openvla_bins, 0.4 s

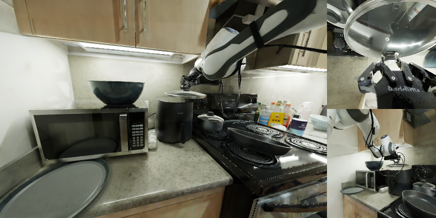R 139 -138 667, -34 44 83, -91 8 -41, 47. Camera 337, 3 -98 -21

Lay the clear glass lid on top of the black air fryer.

111 123 156 128 126 128 21
